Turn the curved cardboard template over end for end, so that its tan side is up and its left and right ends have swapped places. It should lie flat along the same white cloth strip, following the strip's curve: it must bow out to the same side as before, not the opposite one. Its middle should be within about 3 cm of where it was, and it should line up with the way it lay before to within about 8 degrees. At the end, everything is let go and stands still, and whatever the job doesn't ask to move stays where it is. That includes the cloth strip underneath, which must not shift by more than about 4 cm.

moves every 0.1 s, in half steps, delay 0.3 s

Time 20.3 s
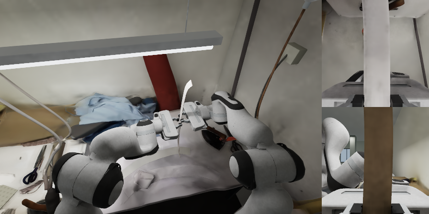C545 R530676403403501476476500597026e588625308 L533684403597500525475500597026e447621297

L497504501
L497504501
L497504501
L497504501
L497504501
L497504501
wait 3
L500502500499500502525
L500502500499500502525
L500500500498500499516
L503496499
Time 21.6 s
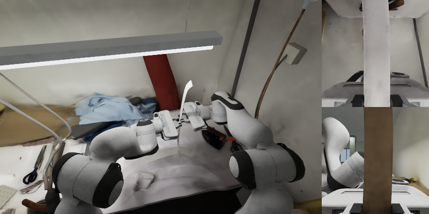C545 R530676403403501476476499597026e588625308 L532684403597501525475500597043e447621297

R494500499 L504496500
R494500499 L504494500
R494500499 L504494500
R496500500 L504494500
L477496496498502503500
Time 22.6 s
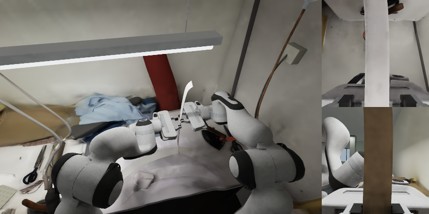C545 R530676403403501476476499597026e588625308 L529685403597505523477499597049e446620295

R500508500505498475500 L421496481498506515500
R501514498507498467500 L422498484499508518500
R500518496508498461500 L411500487498510520500
R501510494506500469500 L429498493498508515500
R502510492507500467500 L424496497498508515500
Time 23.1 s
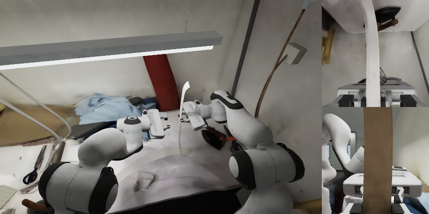C545 R530677404404509475475499597026e588625308 L512684402597517518482497598049e444619289

R504516489508500465500 L422496500499508518500
R504522489509500459500 L412494506497510521500
R504512489508500470500 L432490508498508515500
R502516488508500468500 L430484516499508518500
R502524488508500465500 L428484522500510521500
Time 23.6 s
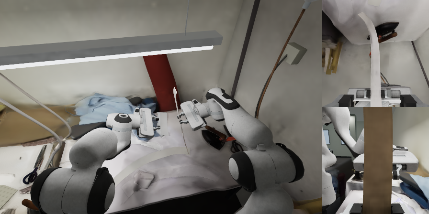C545 R529683405408529475473500596026e587624307 L496685401595530513488496599049e441618287

R502536488511502460500 L417484527498512524500
R502524488508502470500 L435484526498510515500
R499528486508502470500 L433484534498510517500
R500536484509500466500 L429488541497512521500
R501548482510500462500 L420490549497514526500
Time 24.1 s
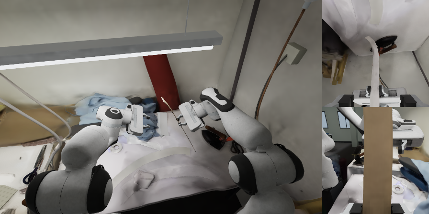C545 R527689405414545476473500596026e585624306 L482682403590542508493495600049e439618287

R502536480508500470500 L440492547497512519500
R496544479508500468500 L439488553497512519500
R496556479510500465500 L436488558496514523500
R495564481511500463500 L432484561496516528500
R485574478512500461500 L432472565495516529500
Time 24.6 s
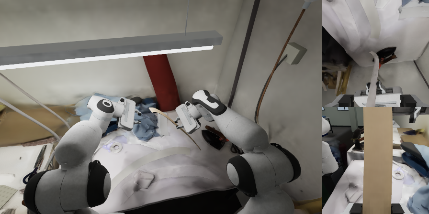C545 R525697404424561477472500596026e583624305 L470679407584555503500495600049e437619291

R480582478512498458500 L437466568497516530500
R481582480511498460500 L445466566495516529500
R476586485512498461500 L457464561496516528500
R475588488511498463500 L466464554496516528500
R472590489514496462500 L471462552496516528500
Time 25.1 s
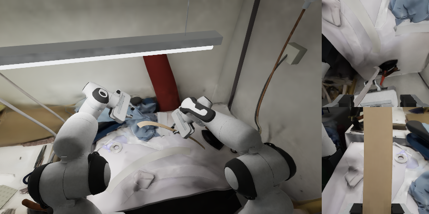C545 R520709402438576480470501595026e580624305 L460673414572569497508496600049e436621298

R482568492511498472500 L480474544497512519500
R479566493511496472500 L491486536496508511500
R477566492511496472500 L498502529497504505500
R473574492513496468500 L499510522
R476560494512498475500 L499510518
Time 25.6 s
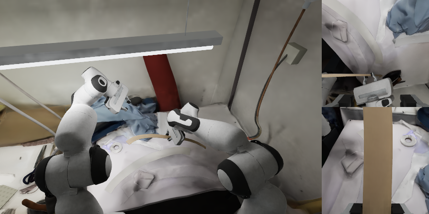C545 R513724400453587483468501595026e574627308 L454665419561578491515499599049e434623305

R470562492512496475500 L498508515
R467564493512496475500 L499506513
R462568495514494471500 L501504510
R468554500513496477500 L502502505
R460554503513494477500 L501500503
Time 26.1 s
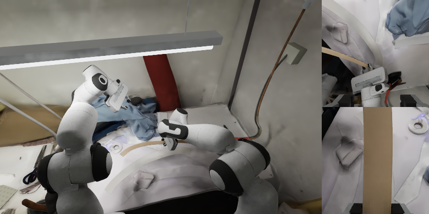C545 R507737398467593486465502594026e568630312 L454666421560579490516500599049e434624308

R456556505514494478500
R450562507515494476500 L499496497
R458550509513496480500 L499498497
R456554510513496480500 L499498497
R455556512513494480500 L500500496
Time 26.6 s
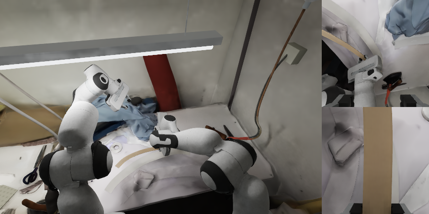C545 R498748394481598490462502592026e561635315 L454667422560579489517500599049e434625309

R450562511516494479500 L500500496
R460550514514494483500 L500500496
R462558515513494484500 L500500496
R464564516512494486500 L500500496
R467566518512496486500 L500500496
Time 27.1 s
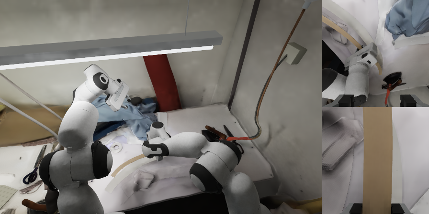C545 R489760392492599493459503591026e552642317 L454667422560579489517500599049e434625309

R471556518513496489500 L500500496
R482552520512498491500 L499500497
R490544522510498494500 L497500496
R497536521509500496500 L497500496
R501528523509500496500 L497500496
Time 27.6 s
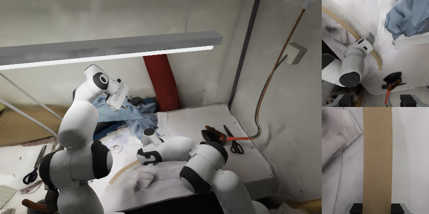C545 R483772391498600495456503590026e544650320 L454667422560579489517500599049e434625309

R500522521508500498500 L500500496
R500516521508500498500 L500500496
R500514521508498498500 L500500496
R498512520508498498500
R498512520510498499500
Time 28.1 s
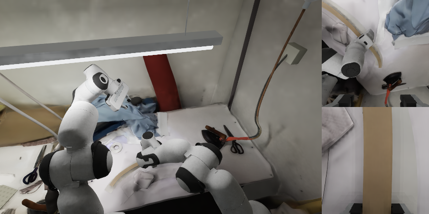C545 R483779391500600496456504590026e541655322 L454667422560579489517500599049e434625309

R498510520510500499500
R499506518508500498500
R499500518507500499500
R498496517507498499500
R498494517507498499500
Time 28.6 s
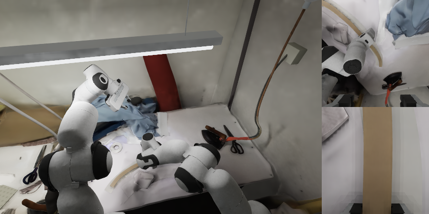C545 R483783391500600496456503590026e541657323 L454667422560579489517501599049e434625309

R498492517507498499500
R498494515507498499500
R499494513505500498500
R501496510
R503498506
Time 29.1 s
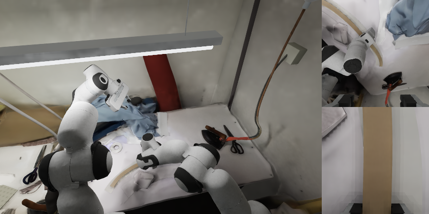C545 R482783392500600498456502590027e540658323 L454667422560579489517501599049e434625309

R504500505
hold
hold
hold
hold
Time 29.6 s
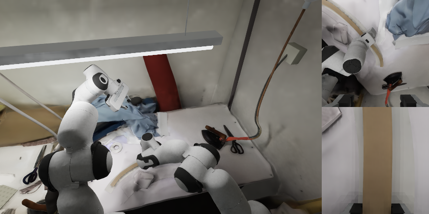C545 R482782393500600500456501590027e540658323 L454667422560579489517501599049e434625309

R498500499500500500516
R498500499500500500516
R498500499500500500513
hold
hold
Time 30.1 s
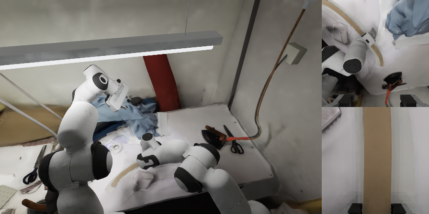C545 R483782394501600500456501590042e540658323 L454667422560579489517501599049e434625309

hold
R500478500
R502456501
R513416505
R528378507
R551352512
R570340514
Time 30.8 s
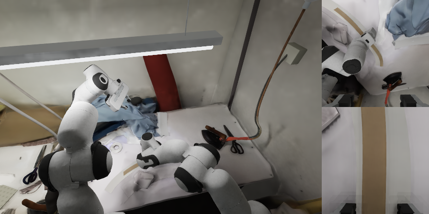C545 R482778395500600501456499590042e543655322 L454667422560579490517500599049e434625309

R590348511
R601360508
R610376508496496500500
R613386510496494500500
R617394512496494500500
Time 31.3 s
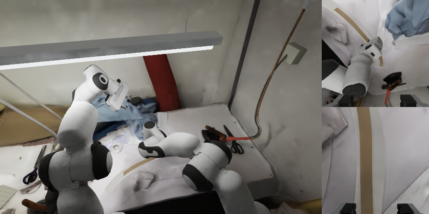C545 R491753403500600502458498591042e551644319 L454667422560579490517500599049e434625309

R618398515496494500500
R618402515496494500500
R618406517496494500500
R586434502495494502500
R553462486495494502500
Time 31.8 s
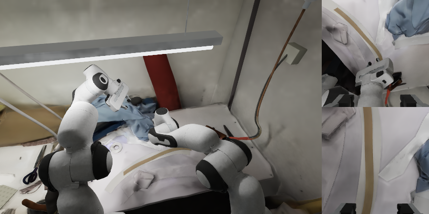C545 R509735412501600502459498591042e561636316 L454667422560579490517500599049e434625309

R522484473495492502500
R507498467495492502500
R505500466495492502500
R504498468495492502500
R504494472496494500500
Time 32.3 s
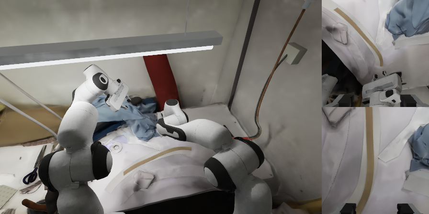C545 R519727416500600502459498591042e567632314 L454667422560579490517500599049e434625309

R503490479
R503490486
R501492494
hold
R501502503
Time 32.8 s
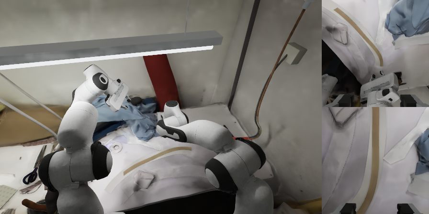C545 R519727412501600500456501590042e567631312 L454667422560579490517500599049e434625309

R500506504
R499506506
R499504506
R499504506
R499504506
R499504506
R499504506
R499504506
R499504506
R497504505
R497502505
R496500507
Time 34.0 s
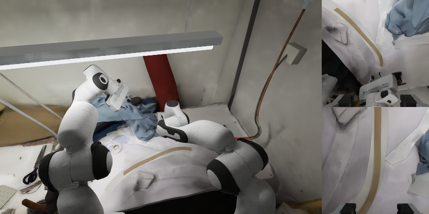C545 R520727411501600500456501590042e568630312 L454667422560579490517500599049e434625309

R496498507
R497498505
R498498503
hold
hold
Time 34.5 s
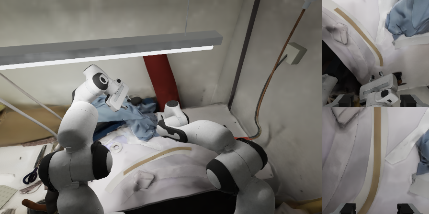C545 R520727412501600500456501590042e568631312 L454667422560579490517500599049e434625309

hold
hold
hold
hold
hold
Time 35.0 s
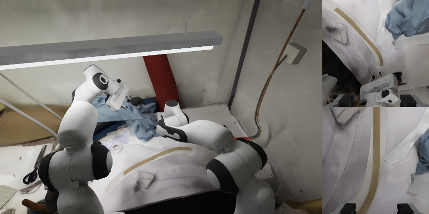C545 R519727412501600500456501590042e568631312 L454667422560579490517500599049e434625309

hold
hold
hold
hold
hold
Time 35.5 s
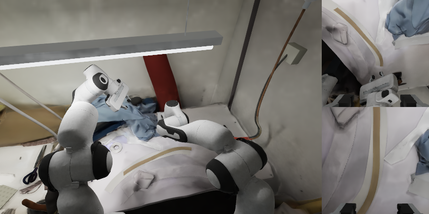C545 R519727412501600500456501590042e568631312 L454667422560579490517500599049e434625309

hold
hold
hold
hold
hold
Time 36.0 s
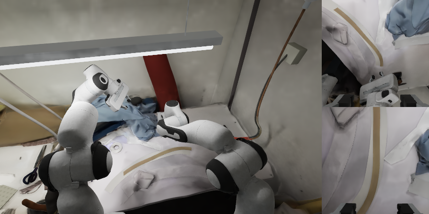C545 R519727412501600500456501590042e568631312 L454667422560579490517500599049e434625309

done
